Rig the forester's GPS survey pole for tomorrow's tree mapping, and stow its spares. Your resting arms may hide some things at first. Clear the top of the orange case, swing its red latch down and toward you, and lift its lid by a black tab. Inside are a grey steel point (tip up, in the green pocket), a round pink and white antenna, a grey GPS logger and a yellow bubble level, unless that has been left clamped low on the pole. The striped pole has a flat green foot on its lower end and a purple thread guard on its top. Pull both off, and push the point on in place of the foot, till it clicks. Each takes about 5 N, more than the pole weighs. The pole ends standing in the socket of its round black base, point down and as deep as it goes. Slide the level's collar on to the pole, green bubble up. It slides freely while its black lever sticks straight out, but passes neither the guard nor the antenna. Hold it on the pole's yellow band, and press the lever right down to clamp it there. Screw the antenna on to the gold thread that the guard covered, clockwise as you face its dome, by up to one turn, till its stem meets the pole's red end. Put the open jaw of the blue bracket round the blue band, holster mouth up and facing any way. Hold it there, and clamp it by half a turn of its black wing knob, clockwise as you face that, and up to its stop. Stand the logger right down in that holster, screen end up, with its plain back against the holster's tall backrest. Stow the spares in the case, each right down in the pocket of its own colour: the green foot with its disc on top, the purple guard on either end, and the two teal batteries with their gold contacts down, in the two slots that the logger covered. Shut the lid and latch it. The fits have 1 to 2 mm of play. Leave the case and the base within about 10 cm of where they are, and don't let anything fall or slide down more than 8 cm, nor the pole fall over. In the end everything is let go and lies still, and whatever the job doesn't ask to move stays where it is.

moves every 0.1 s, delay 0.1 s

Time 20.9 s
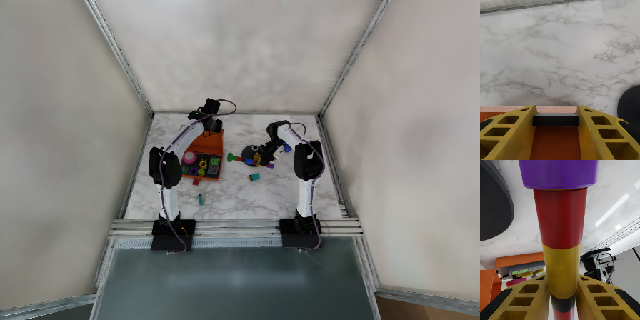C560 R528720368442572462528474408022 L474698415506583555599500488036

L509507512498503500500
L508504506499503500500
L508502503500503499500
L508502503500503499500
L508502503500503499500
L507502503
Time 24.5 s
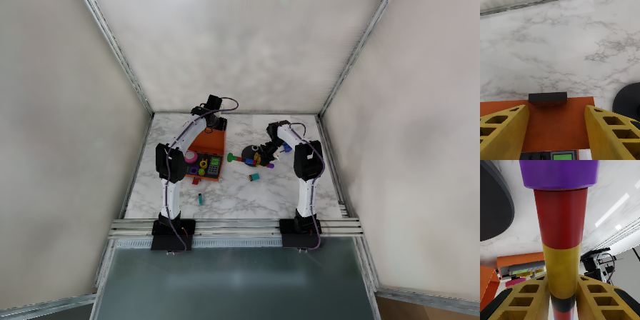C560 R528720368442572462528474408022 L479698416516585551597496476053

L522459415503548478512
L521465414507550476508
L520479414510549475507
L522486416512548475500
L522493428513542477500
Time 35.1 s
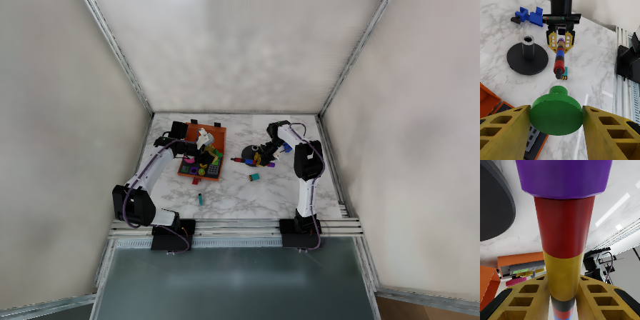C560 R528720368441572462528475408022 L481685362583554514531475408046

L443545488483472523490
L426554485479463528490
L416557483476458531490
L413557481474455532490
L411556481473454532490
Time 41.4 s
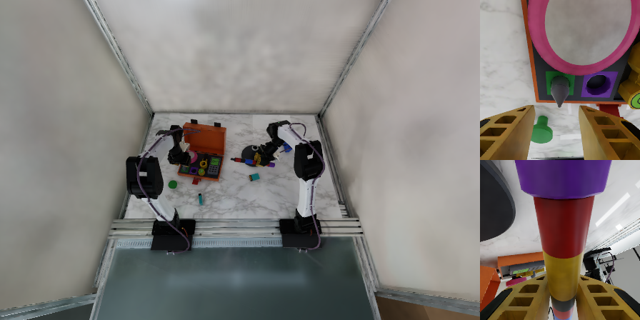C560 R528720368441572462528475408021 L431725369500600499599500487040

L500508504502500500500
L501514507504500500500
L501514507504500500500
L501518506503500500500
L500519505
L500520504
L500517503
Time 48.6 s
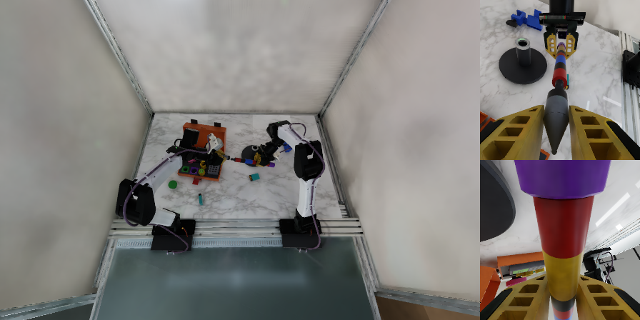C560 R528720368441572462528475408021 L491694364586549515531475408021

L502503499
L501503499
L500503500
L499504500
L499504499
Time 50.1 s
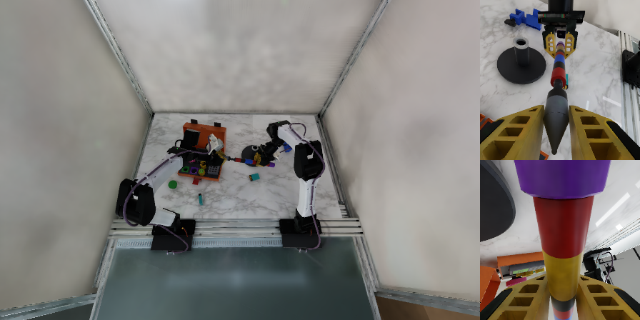C560 R528720368441572462528475408021 L491695363586549515530474408021

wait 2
L501498502
L502497503
L501497503
L501497503
L501497503
L501497503
L501497503
L501497503
L501497503
L501496503
L501497503
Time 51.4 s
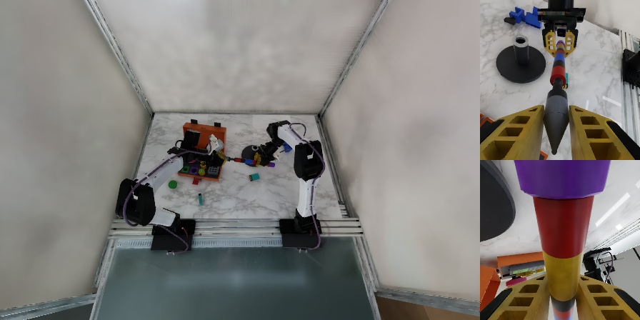C560 R528720368441572462528475408021 L491695363586549515531474408021

L500498502
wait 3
L501502500499501500490
L502504500
L503505500498502500490
L504506500498502500490
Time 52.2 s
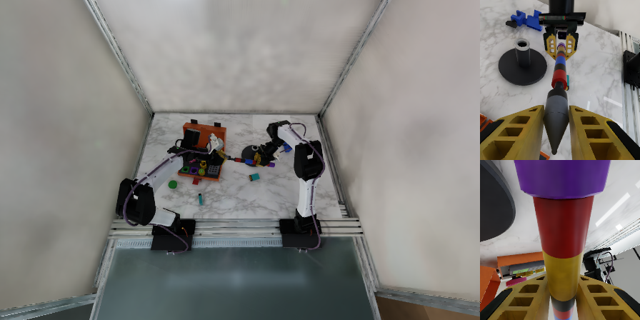C560 R528720368441572462528475408021 L492694364586549515531475408021

L505505499498503500490
L506503499499503500490
L506503499499503500490
L506503498499503500490
L506504497498503500490
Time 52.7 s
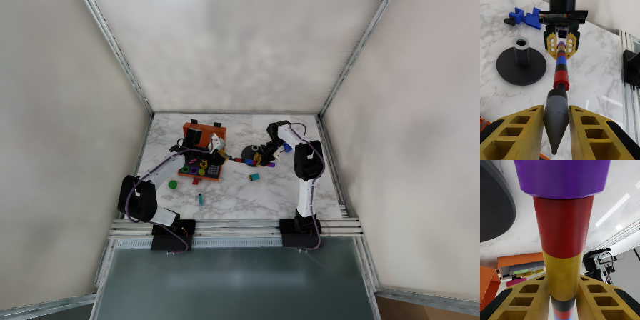C560 R528720368442572462528475408021 L493695365586550514530474408021

L505503497
R498499500 L504503497
R498499499 L504503496
R498499499 L503503496
R498499499 L503503496
R498499499 L503503496
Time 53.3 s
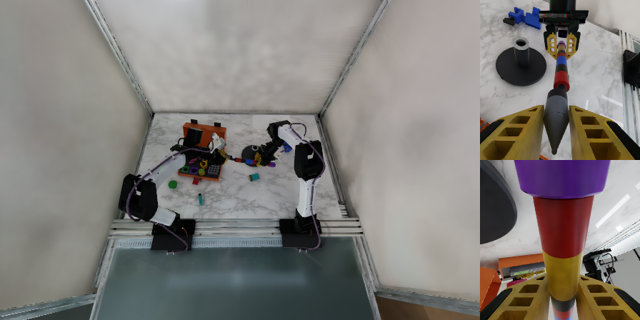C560 R529721368442573463528475407021 L493696365586550513530473408021

R498498499 L503502495
R497498499 L502501496
R497497500 L502501496
R497497500 L502501496
R497498500 L502501496
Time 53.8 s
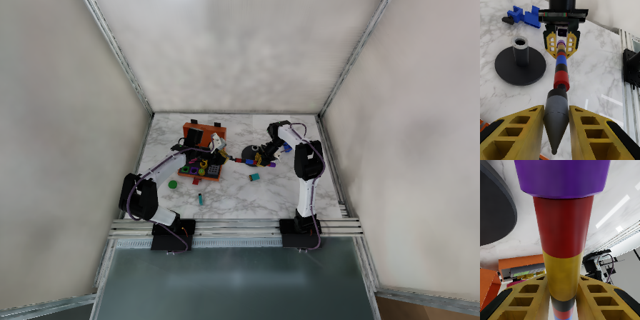C560 R529721368443573463528474407021 L494696365586550513529473408021

R497498500 L502501496
R497498500 L502501496
R497498500 L502501497
R497498500 L502501497
R497498500 L502501497
R497498500 L502501497
R497498500 L502501497
R497498500 L497500494
R497498500 L494498493498502500490
R497498500 L491497491498502500490
R498498500 L490497491497502500490
R499498500 L487494494498500500490
R500498501 L483491497499498500490
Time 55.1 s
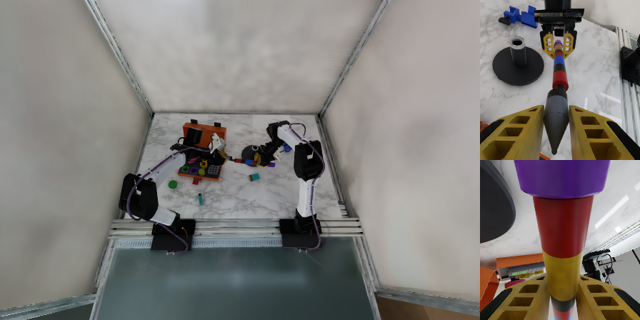C560 R528721368442572462529475408021 L493695364586550510526474407021

R501499501 L485493498
R503501502 L487494498
R507503502500501496490 L488494499499497501490
R508504503501501496490 L488495500499496501490
R508504503501501496490 L488495500499496501490
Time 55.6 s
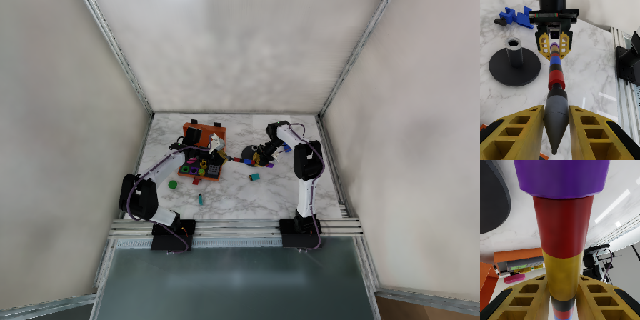C560 R526719367439570462530475408021 L493694363587549508524473407021

R507504502501500496490 L488496500499496501490
R507504502501500496490 L489496500500497501490
R507504502501499496490 L493497500
R506503502501499496490 L496498501
R505503501501499497490
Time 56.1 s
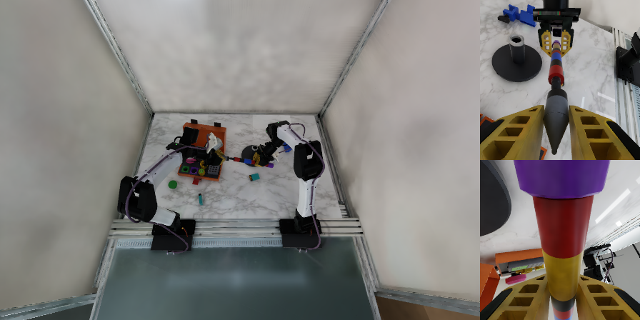C560 R527719368440570462528474408021 L490693363586550509526472408021

R504503499 L499500502
R503503498
R502502498
R501501498
R500501498
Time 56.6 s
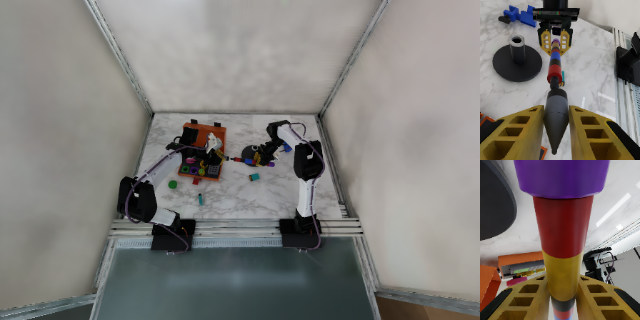C560 R528720368442572463528475407021 L490693363586550510527472408021

R500501498
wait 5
L502500503502498499490
L503500505503497498490
L505501505503497498490
L506504503502497498490
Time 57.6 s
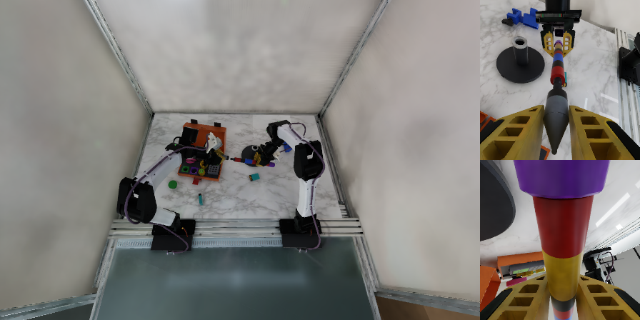C560 R528720368442572462528474408021 L490693364586549512528475407021

L507506501
L506507498
L506505498
L506503498
L505502499
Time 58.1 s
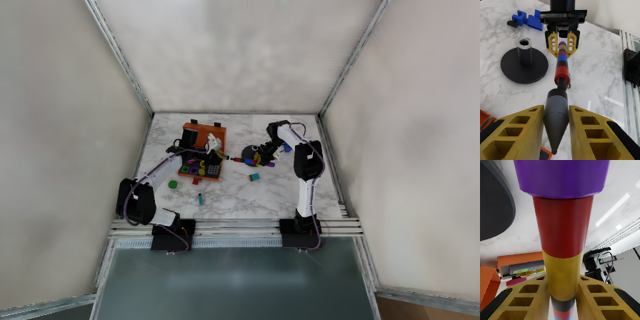C560 R528720368442572462528474408021 L490694364586549516530476408021

L505502498
L505503497
L505503497
L503502498
L502501499
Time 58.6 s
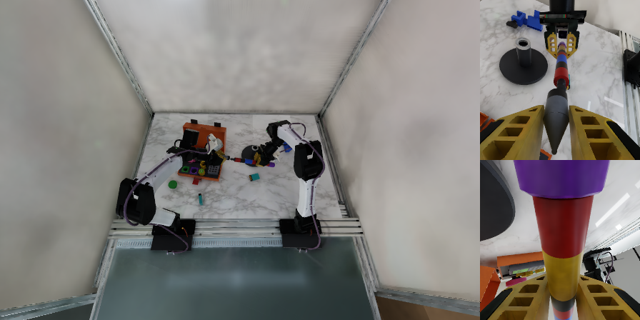C560 R528720368442572462528474408021 L491695364586548515530476408021

hold
hold
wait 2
L501501499
L502502498499501500490
L504503499
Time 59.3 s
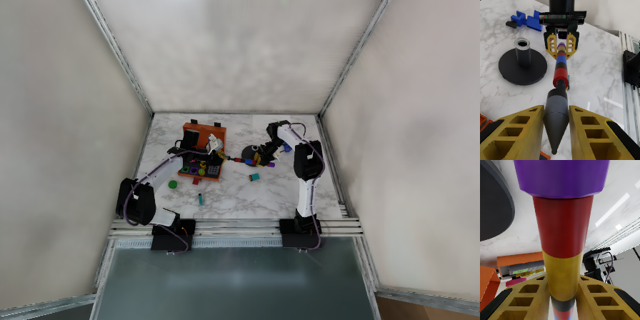C560 R528720368442572462528474408021 L491695364586548515530475408021

L504503500498502500490
L505504501
L505505502498502501490
L506506503498502501490
L507507505497502501490
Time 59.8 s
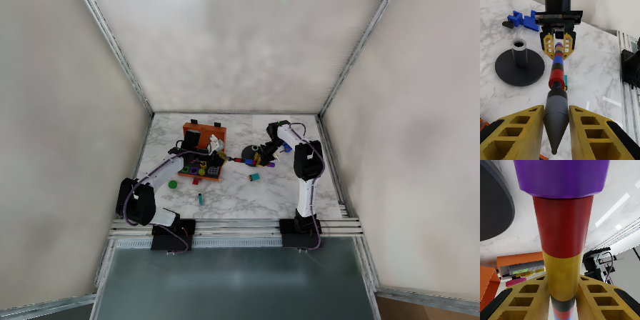C560 R528720368442572462528474408021 L493695363587548514528475407021

L505506506497501501490
L504503506
L504501505
L503501505
L503501505
L503501505
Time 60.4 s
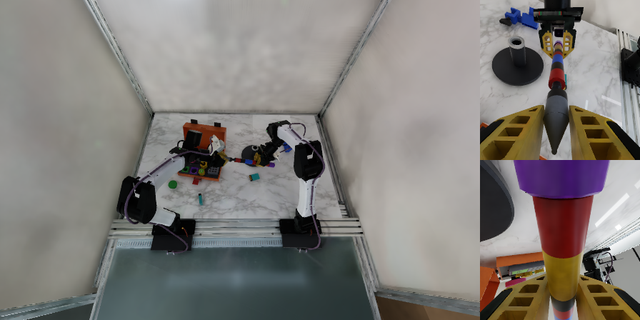C560 R528720368442572462529474408021 L493696363586549513528474408021

L502501504
L501501502
hold
hold
hold
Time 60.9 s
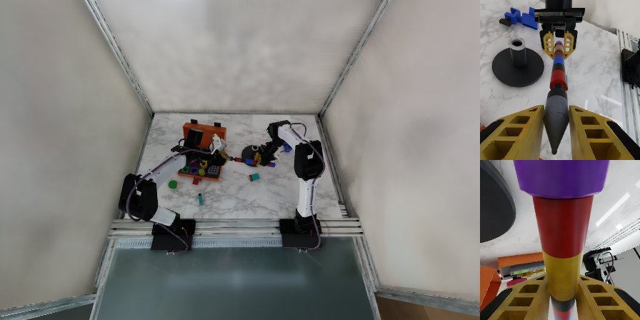C560 R529720368442572462528474407021 L494696364586549512528474408021

hold
L503500503502498498490
L507499507505496496490
L511504507505496494490
L513508506506497494490
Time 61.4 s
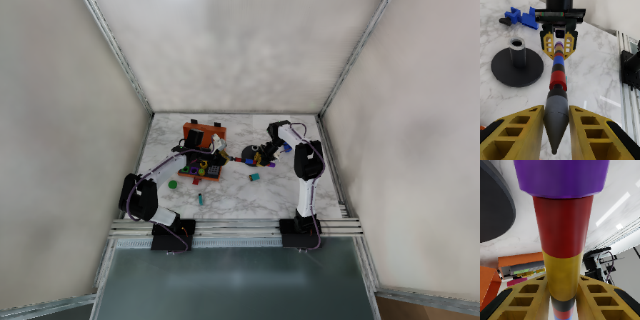C560 R529720368441572462528474407021 L495697364587548512528473408021

L513512506505497494490
L514515505505498494490
R497498499 L515519503504499494490
R494495498 L516521501503500495490
R490493498500500504490 L514521498502500496490
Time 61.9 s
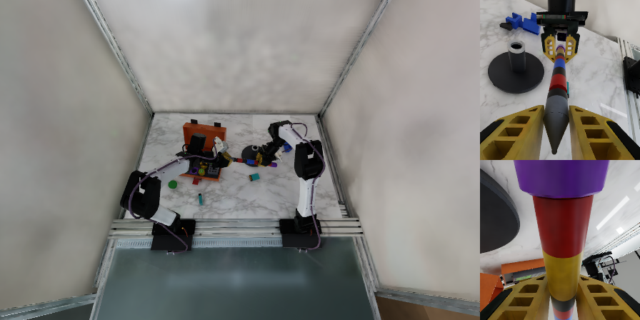C560 R531722369445575463526473407022 L499701365589542515528472408021

R491493498500500505490 L510523496500500498490
R488490498500500507490 L508518496
R487489497500500508490 L507516496
R485488497499500509490 L503512494499500503490
R484488496499500509490 L499510492498500505490
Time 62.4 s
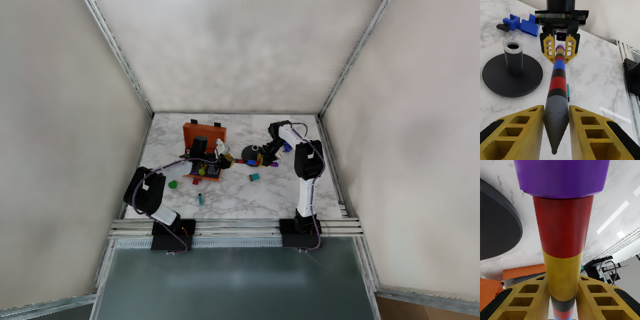C560 R533723369448577463525473407022 L501704366591539515527471408021

R484488496499500509490 L497506492498500506490
R484488496499500509490 L496501493499500507490
R485488497499500509490 L495498494499500507490
R486488497499500509490 L495496495500500506490
R488489497499500508490 L495495495501500506490
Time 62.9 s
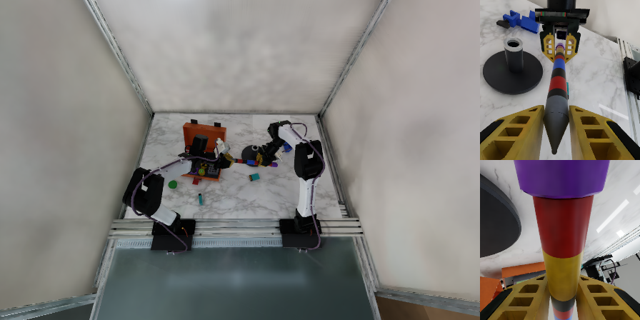C560 R532723369447576463526473407022 L500703366589542514528470409021

R489491498500500506490 L495495495502500505490
R491492498500500505490 L495495496502500505490
R494493498500500504490 L496496496502500504490
R496494499 L497496497503500504490
R497495499 L497496497503500504490
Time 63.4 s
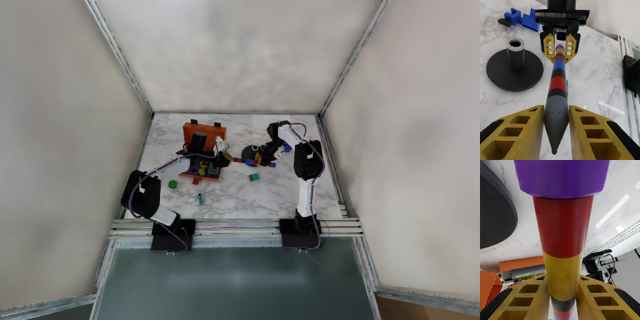C560 R529721368443573462527473407022 L498700365588546514530471409021

R498496499 L497496498503500503490
R500497500 L498495499504500503490
R501497500 L499496499504501502490
R501498500 L499497499504500502490
R502498500 L499498499504500501490
